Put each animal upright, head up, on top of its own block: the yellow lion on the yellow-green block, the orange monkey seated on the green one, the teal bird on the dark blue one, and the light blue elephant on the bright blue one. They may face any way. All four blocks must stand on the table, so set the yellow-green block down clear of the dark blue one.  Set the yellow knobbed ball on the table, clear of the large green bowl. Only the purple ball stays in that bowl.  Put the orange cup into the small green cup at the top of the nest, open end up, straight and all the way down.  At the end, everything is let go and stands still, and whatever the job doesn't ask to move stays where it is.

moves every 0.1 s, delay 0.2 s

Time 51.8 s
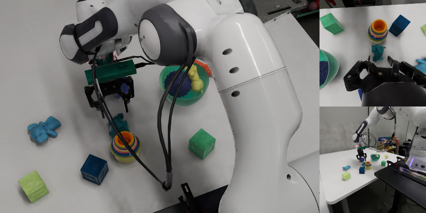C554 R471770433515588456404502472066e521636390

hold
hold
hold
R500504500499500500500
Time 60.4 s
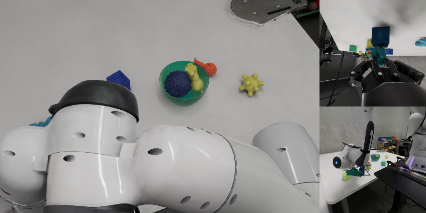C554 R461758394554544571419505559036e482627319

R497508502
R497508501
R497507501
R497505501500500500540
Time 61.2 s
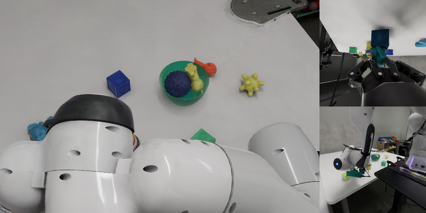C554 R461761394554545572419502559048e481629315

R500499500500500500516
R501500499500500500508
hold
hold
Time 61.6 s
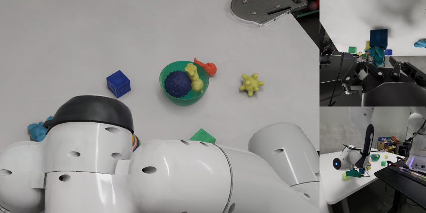C554 R460760395554545572419503559077e481630315

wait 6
R500497496
R498494494501501499500
R493488487
R487481482500501500500
R480465477498499501500e512476485
R477450474495498501500e520462485
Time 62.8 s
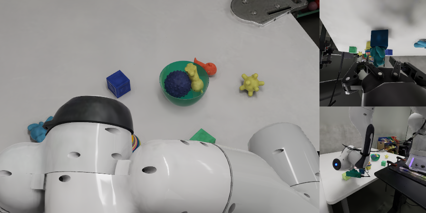C554 R460760393554544572419503559077e481629315

R473433481492495501500
R473421489489494502500
R469426505486492502500
R465434518485491503500
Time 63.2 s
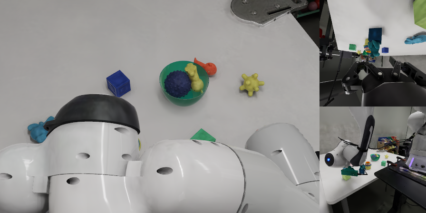C554 R450749388550547572417505555077e484623312

R458464532484489503500
R450493542485488504500
R446529548486486504500
R445555549487486503500
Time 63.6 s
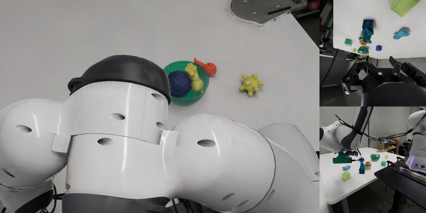C554 R438732392543559568412509547077e491611316

R448577543488485503500
R451590538489485502500
R459588529491487502500
R464580523492488502500
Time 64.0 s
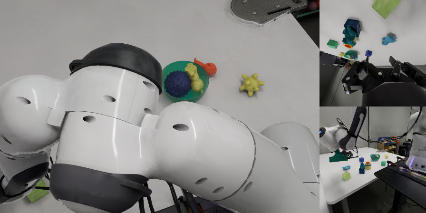C554 R427741405532570564407510535077e487616326

R470561515494490503500
R475544509496492503500
R481524505497495502500
R485510502498497501500
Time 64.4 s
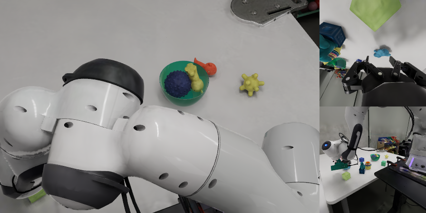C554 R419767413523576561403511522077e480635335

R487503500
R490501500
R493502500
R495503500
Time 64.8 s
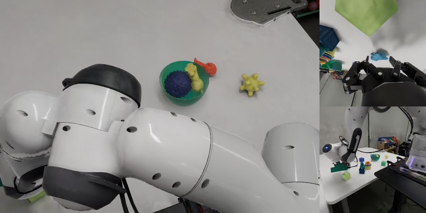C554 R416771414521577560403510520077e479639336

R496503500
R497502500
R498502500
hold
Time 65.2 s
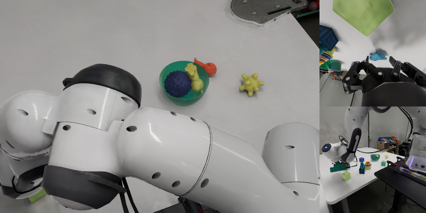C554 R415771414520578560402510519077e479640337

hold
hold
hold
hold
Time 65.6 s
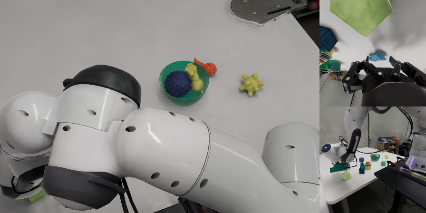C554 R414772414520578560402510519077e479640337

R501500502499500500510
R501502505498500499510
R502507510496500499507
R502512514495501499500
R503517516496501499500
R503520517497501499500
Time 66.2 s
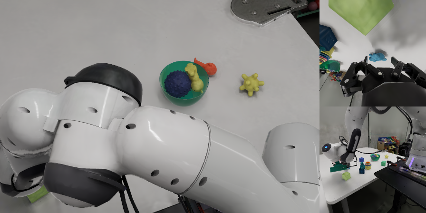C554 R415772415520579558402512519087e479641339

R502518513
R500515508
R498509503
R497504500
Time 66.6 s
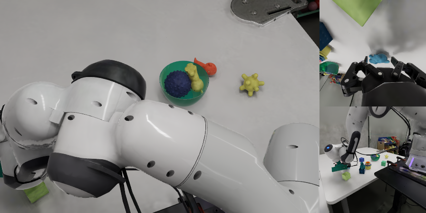C554 R417777420522581555403513520087e480645344

R497501499
R498500500
hold
hold
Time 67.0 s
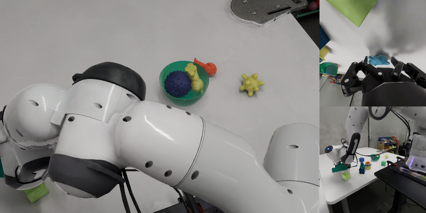C554 R416779420522581554403513519087e479647344

R500500500500499500460
R500501500500499500460
R500501500500500500460
R500500500500500500460
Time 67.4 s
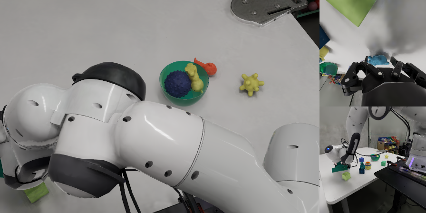C554 R416779420522581555403513519080e479647344

R499500500500500500460
R499500500500500500460
R500500500500500500460
R500500500500500500460
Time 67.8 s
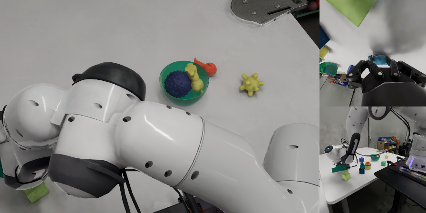C554 R416779420522581555403513519053e479647344

R503498500499500500460
R506496499
R508483501495500503490
R511469503492501506490
R518450508486501512490
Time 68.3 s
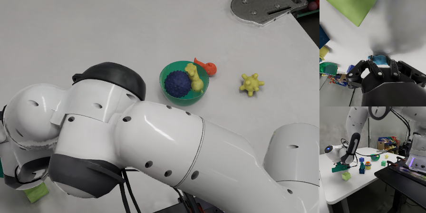C554 R416779420521581554403513519053e480646345

R526433511481502516490
R539423516474502520490
R550418518470502523490
R558425521469501525490
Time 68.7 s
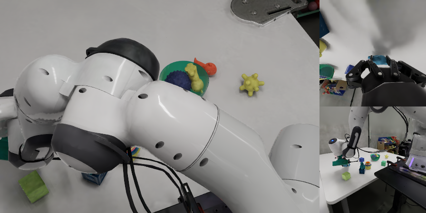C554 R417769426511589544402503519053e486635352

R549444511478500519490
R549455510480499518490
R533473496485499512490
R535479501481499514490
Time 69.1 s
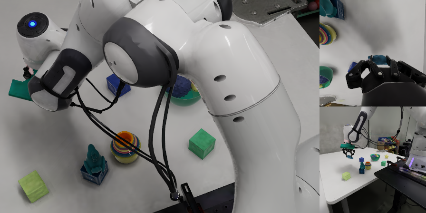C554 R429751438492598520404487523053e507617370

R528485499485499511490
R540482512480499514490
R551486524475500517490
R559490534470500521490
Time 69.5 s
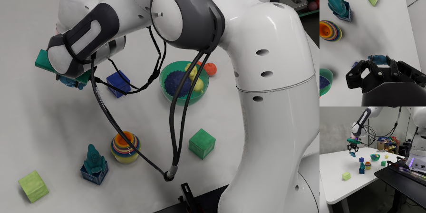C554 R439743443476597503407476527053e525612379

R559503541469500523490
R552515542470500524490
R534526532474500521490e534576537
R518531524477500517490e515578531
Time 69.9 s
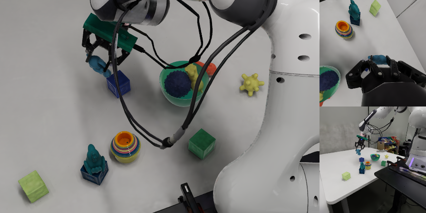C554 R459739454459589480412468535053e548616389

R500529512483499511490
R492524505489498506490
R488514499493498502490
R489506496495498500490
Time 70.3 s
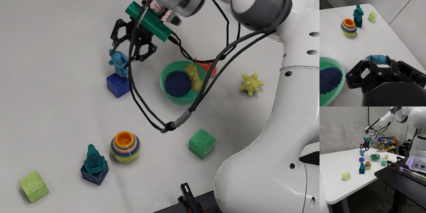C554 R473745464441572462421459545053e561636399

R491500494497498498490
R493498493497497498490
R495498491497498497490
R496500491497498497490
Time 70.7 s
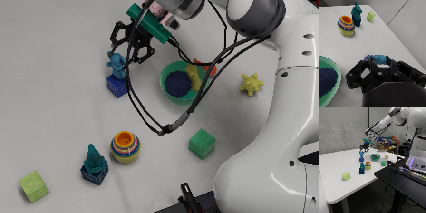C554 R471749466438568460423457547053e559643400

R497501492497499497490
R499502495498499497490
R502502498498500497490
R503502500
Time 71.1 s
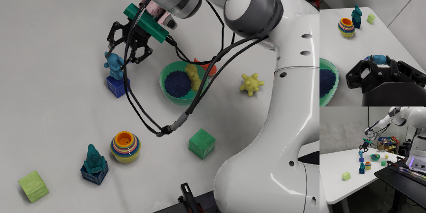C554 R469749464439567457421458545053e558643401

R504502500
R503501500
hold
hold
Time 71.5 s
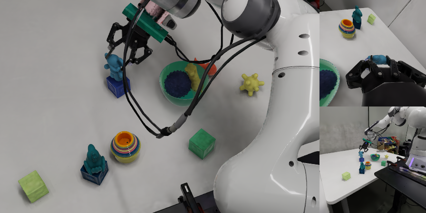C554 R470749464441568457421460546053e557644401

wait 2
R500501500
R501502500502500500490
R501505500
R501508500
R501510500503500501490
R500512500503500501490
R500512500503500501490
R499511501504500501490
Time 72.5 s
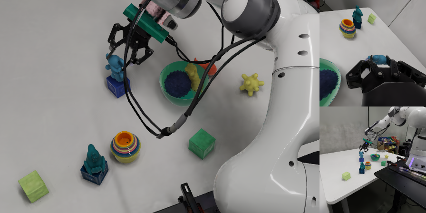C554 R470750464441568456421461547053e557644401

R499509501504499501490
R499507501504499501490
R499506501504499501490
R499506501504499501490
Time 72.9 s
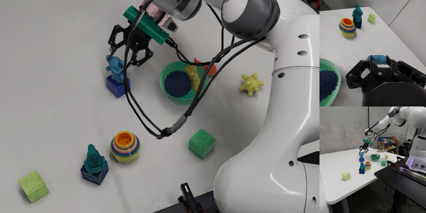C554 R471751464441568457421461547053e557644401

R499505500503499501490
R500504499
R500502500501500501535
R500500500500500501535
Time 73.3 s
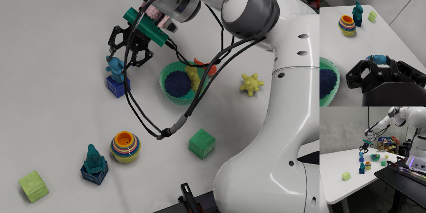C554 R470752464441569458421459545053e557645401

R501499500500500501535
R501499501500500500528
R501499501499501500520
R500499500499501500511
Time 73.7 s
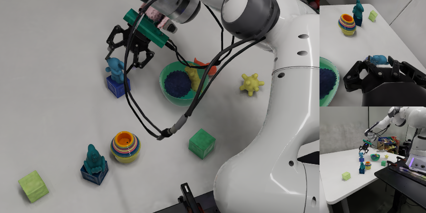C554 R470753464441569458421459545073e557645401

hold
hold
hold
hold
